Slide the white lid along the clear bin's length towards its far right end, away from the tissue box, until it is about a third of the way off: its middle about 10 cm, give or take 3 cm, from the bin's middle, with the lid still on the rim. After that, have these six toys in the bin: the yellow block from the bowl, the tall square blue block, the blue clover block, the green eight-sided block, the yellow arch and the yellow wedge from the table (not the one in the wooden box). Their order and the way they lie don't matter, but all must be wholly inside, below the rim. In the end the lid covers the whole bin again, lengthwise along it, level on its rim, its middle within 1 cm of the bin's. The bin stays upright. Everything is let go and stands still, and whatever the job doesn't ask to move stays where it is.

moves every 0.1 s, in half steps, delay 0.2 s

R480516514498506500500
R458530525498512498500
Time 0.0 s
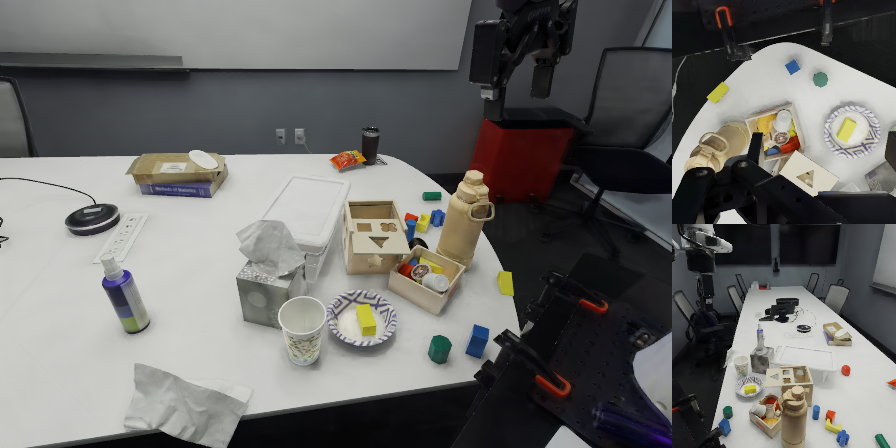C535 R554537360519598498418515445088e636451291

R423560545498522502500
R397582560498530504500
R377600574496534504500
R365610580496538506500
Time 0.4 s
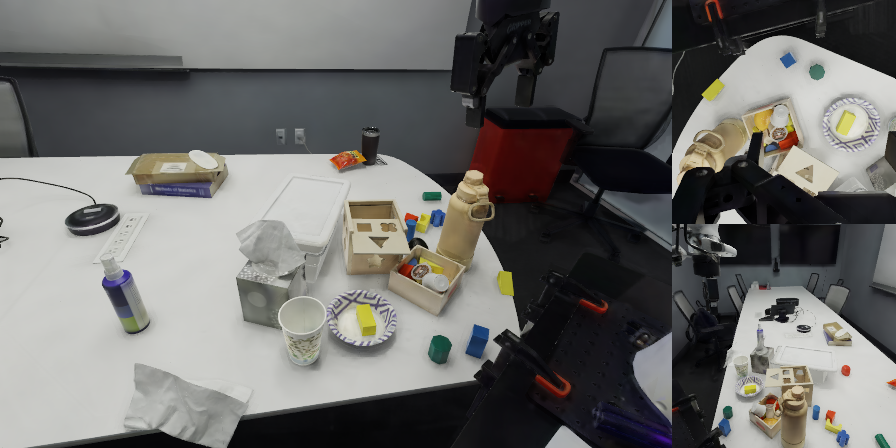C535 R547543364517599498414514451088e629449298

R359616584494540506500
R357616584496540506500
R355616586494540506500
R355614586496540506500
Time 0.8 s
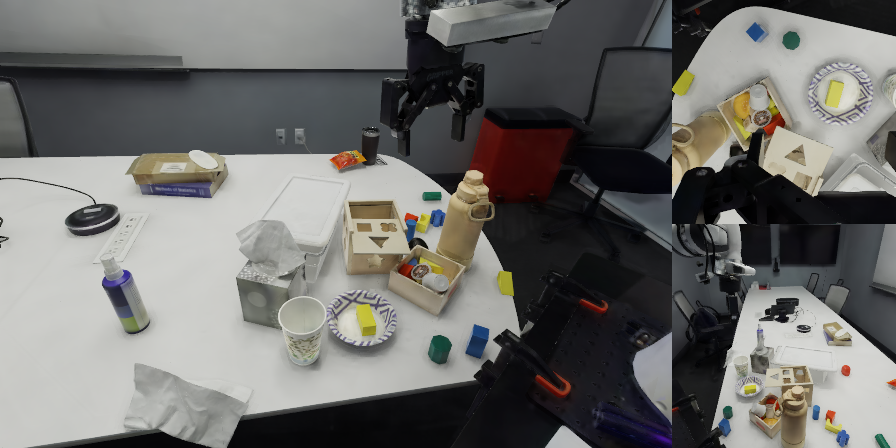C535 R529560375512599495406510467088e612447315

R356612590496540506500
R356614592498540504500
R356614592498538504500
R356616594500538502500
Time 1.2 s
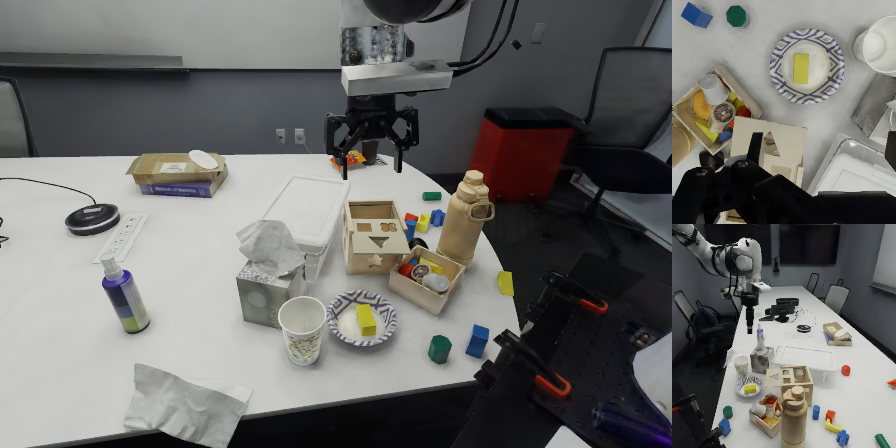C535 R510576386507599491401505486088e593453334

R356618594498538502500
R356620592498538502500
R363620588498538502500
R369618584498536502500
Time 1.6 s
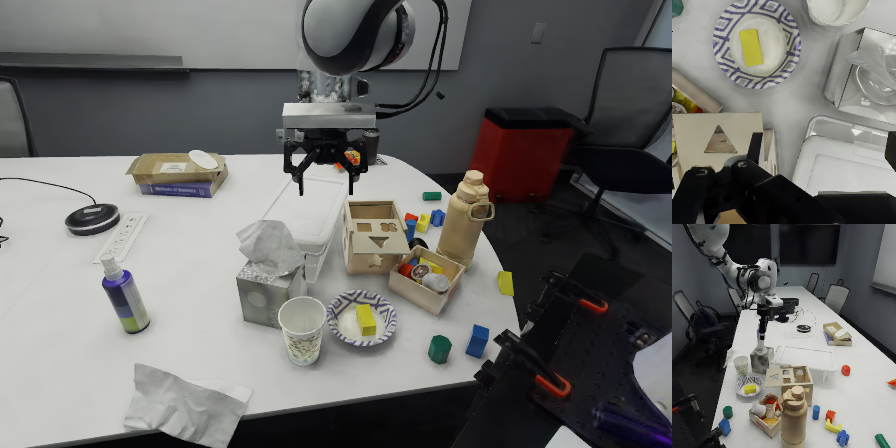C535 R491593397502599488400503504088e578468350

R391610568498530504500
R409600553498524504500
R439578533500516504500
R460558519500510502500
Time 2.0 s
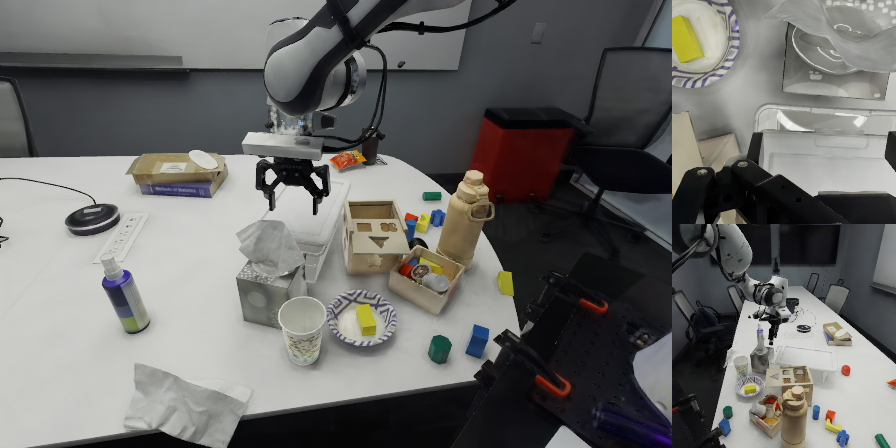C535 R476610406499599486402501519088e566484360

R474530512500508502500
R482510510
R488498508
R490494506
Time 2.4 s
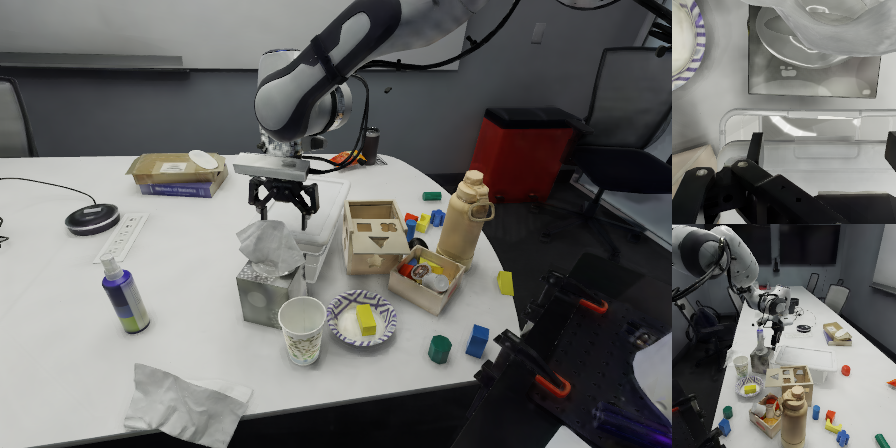C535 R472618408497599486402500522088e562493363

R494496504
R496498502
hold
hold
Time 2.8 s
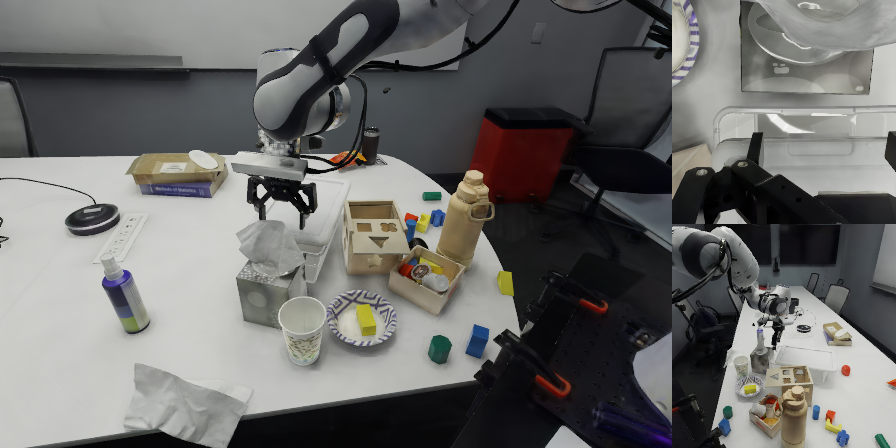C535 R471617409497599486403500523088e562494363

hold
hold
hold
hold
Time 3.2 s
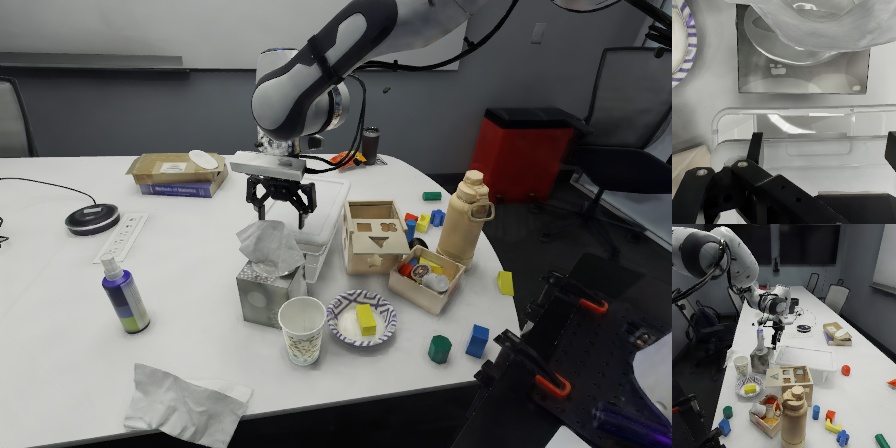C535 R471617409497599487403500524088e561494362

R490524498
R478548494502498498500
R478568494
R480580494
R488572508
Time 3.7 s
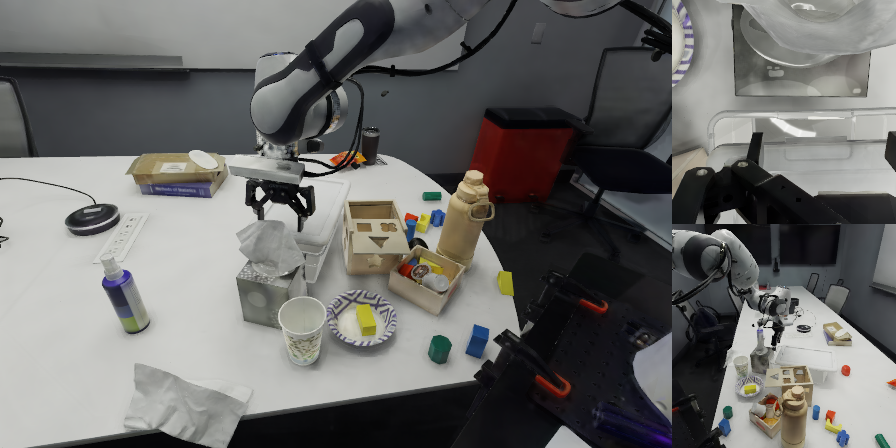C535 R469623407498599486403501524088e560498362

R494558520
R501534536502498502500
R505516544500498502500
R511506556
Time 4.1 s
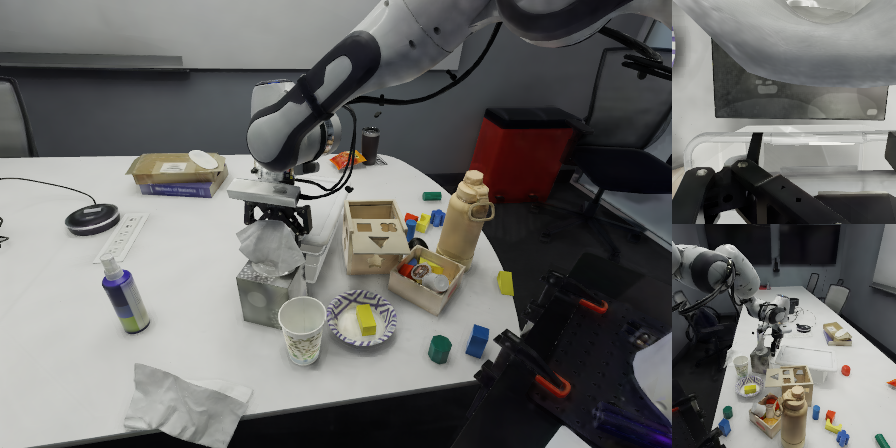C535 R469631409498599487403501524088e557505363

R519508566
R523506578496494500500
R525502584496494500500
R523500580
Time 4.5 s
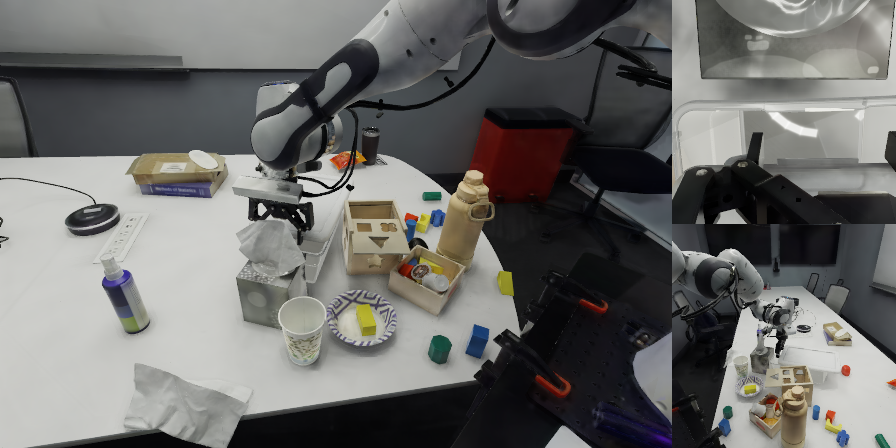C535 R470632416498599487403501525088e558508365

R521498572498496502500
R515498556
R511500542
R508500524
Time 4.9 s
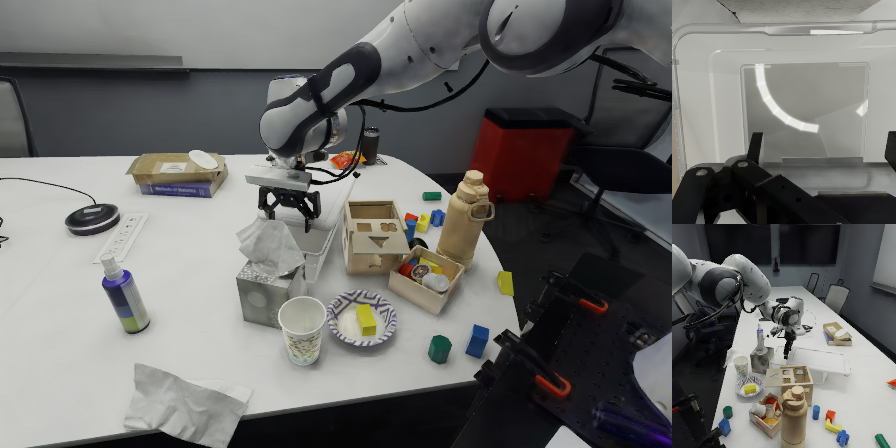C535 R474631428497599487403501525088e560513369

R506500514
R504500506
R506500504
R506500504
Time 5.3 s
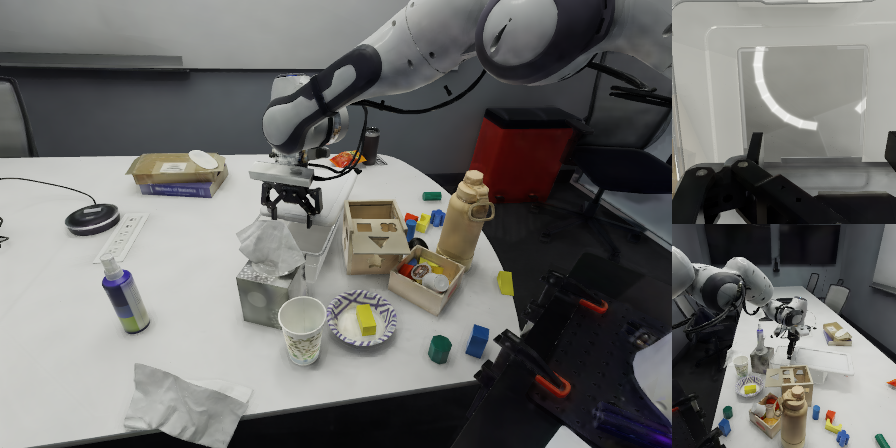C535 R474631430497599487403501525088e560515370

R506500504
R504500504
hold
hold
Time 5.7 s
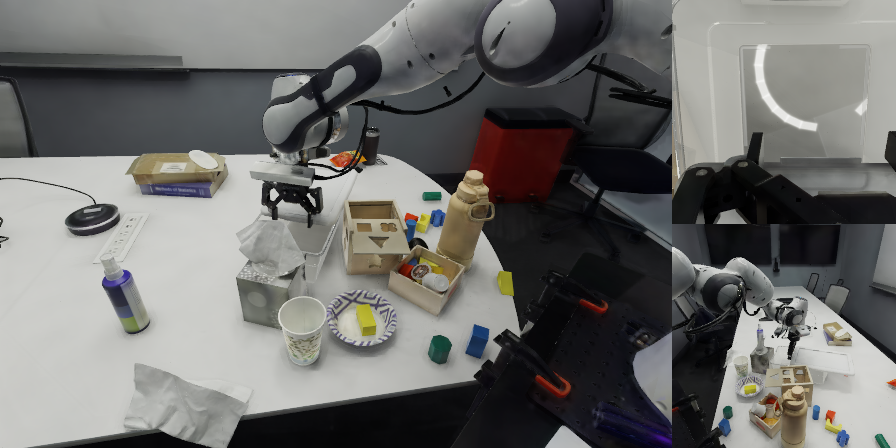C535 R474631431498599486403501523088e560516370

hold
hold
hold
hold
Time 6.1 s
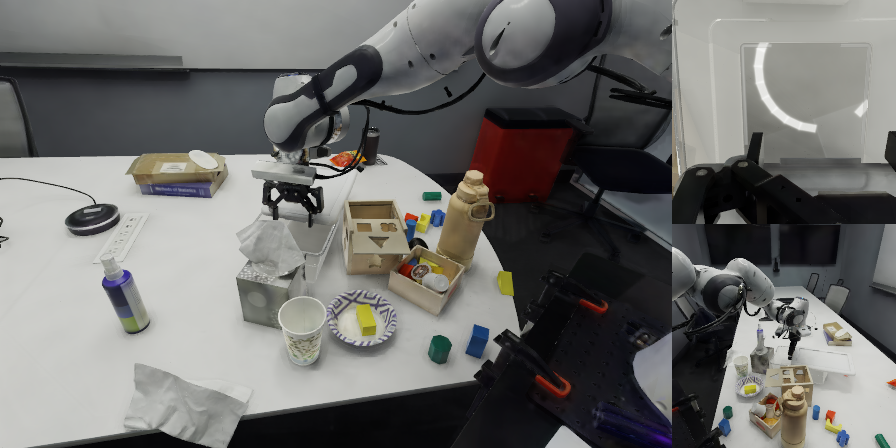C535 R474631430497599486403501523088e560516370

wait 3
R502480486504502500500
R500462472
R502446470
R508434472
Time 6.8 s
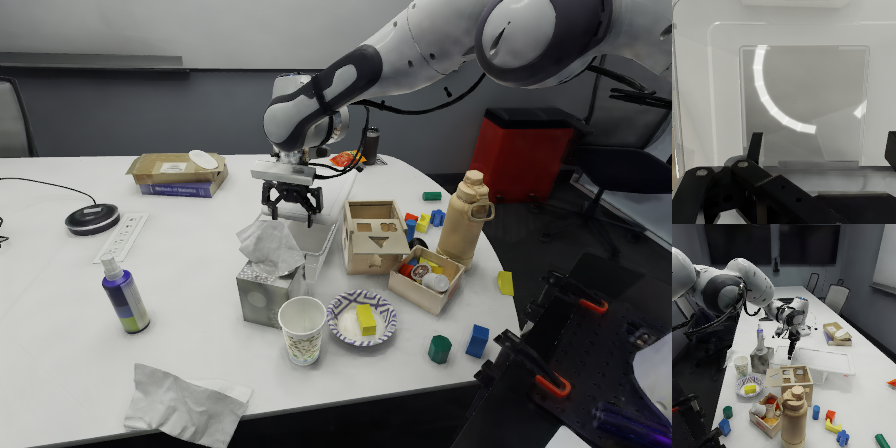C535 R473631430497599486403500522088e561514370

R524426472504500500464
R539424469504498500464
R567434439506490502467
R591446414508484502478
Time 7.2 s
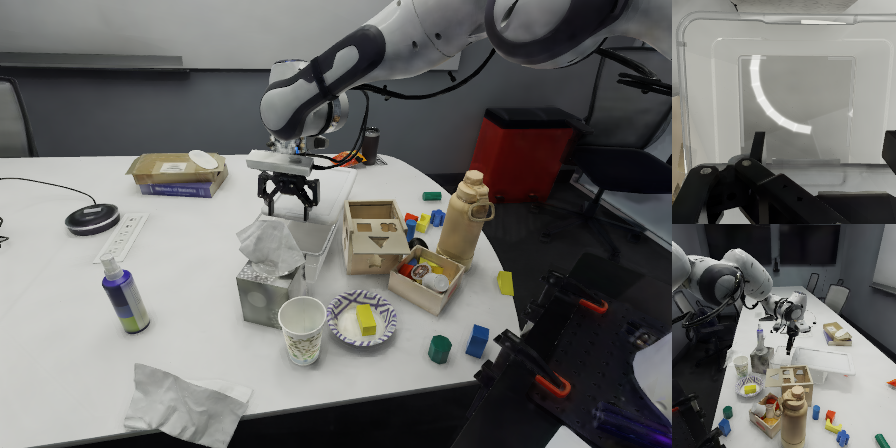C535 R472622427496599486402499521074e562506369

R622464378510478500488
R644476352512474498500
R659490337514472496500
R673506325514470494500
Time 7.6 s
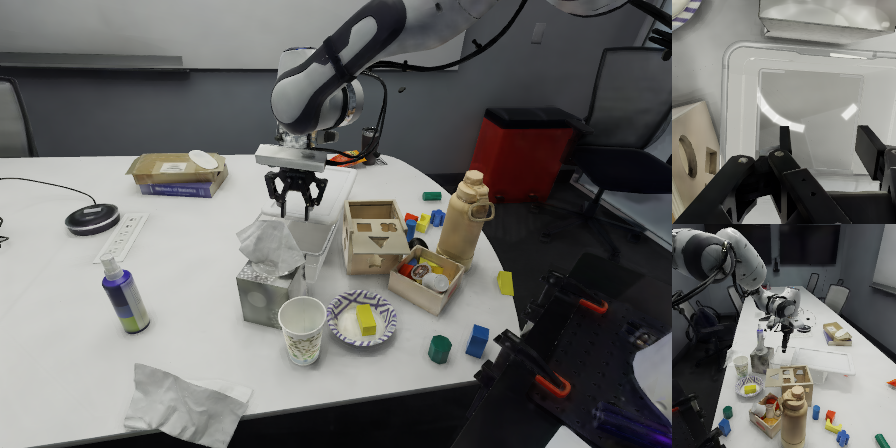C535 R479617418494599490401495512052e566491365

R679526325514470492500
R673534337516472494500
R652542358516474496500
R636550378516476498500
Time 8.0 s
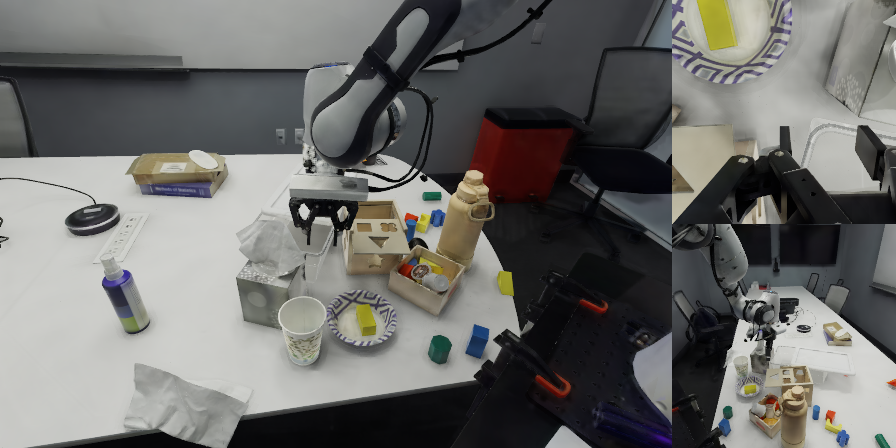C535 R499622394498600494400498497052e571477357

R606558408512482500500
R581564431510488500500
R551552463506494500500
R530544484
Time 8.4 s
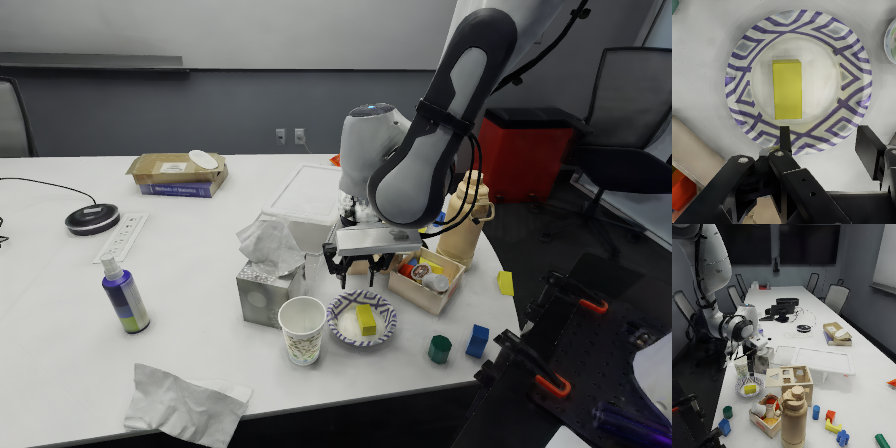C535 R514633377500600498401500484052e570474352

R516526498
R510512506506502502500
R506500508506502502500
R502496508506502502500
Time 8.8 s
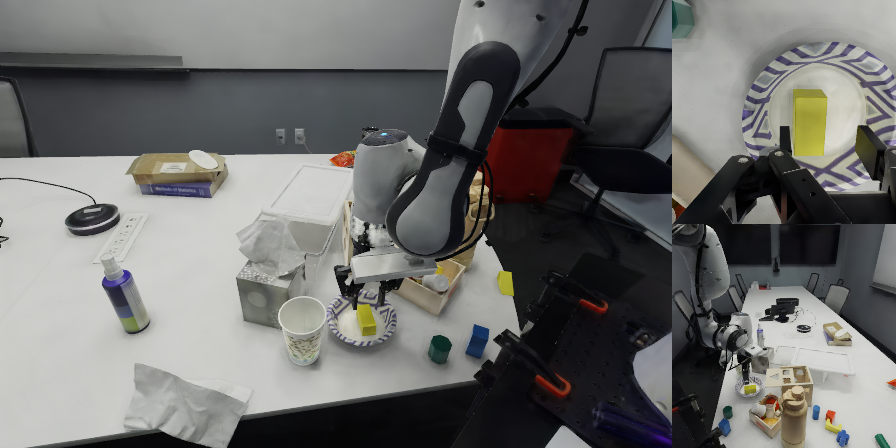C535 R518639374501600498402501482052e567476352

R502494508506502502500
R502494508506504502500
R502494506
R504496500
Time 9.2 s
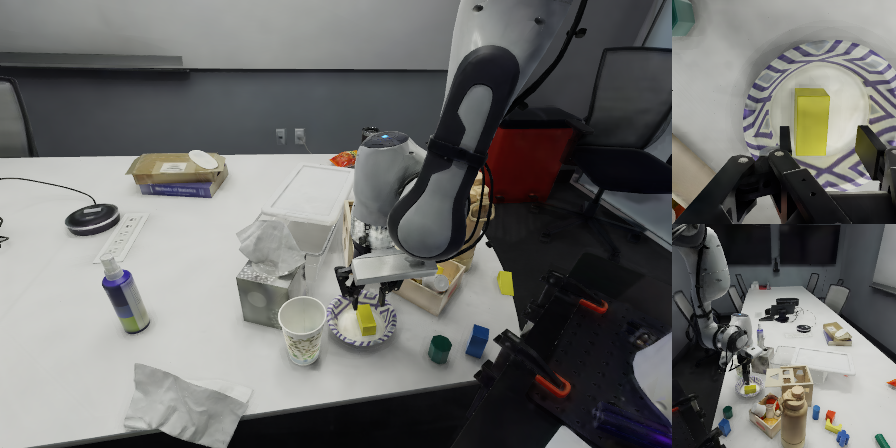C535 R518639375501600500402501482052e567477352

R506496498
R506496496
R506496496
R506496498
